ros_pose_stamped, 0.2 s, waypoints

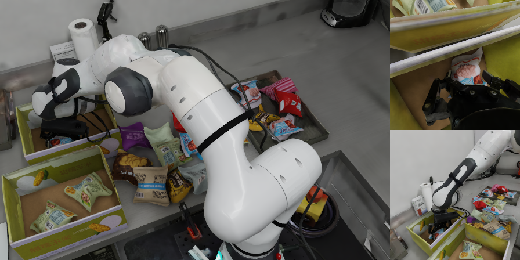R 628 368 43, -14 32 -94, 33 91 26, 88. Camera -301 267 1103, 59 -25 -76, -40 -92 -1
pose: {position: {x: 0.6283, y: 0.3679, z: 0.0429}, orientation: {x: -0.157, y: -0.971, z: -0.151, w: 0.095}}
gripper: {position: 0.0876}

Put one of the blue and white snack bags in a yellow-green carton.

pose: {position: {x: 0.6282, y: 0.3673, z: 0.0693}, orientation: {x: -0.157, y: -0.971, z: -0.152, w: 0.095}}
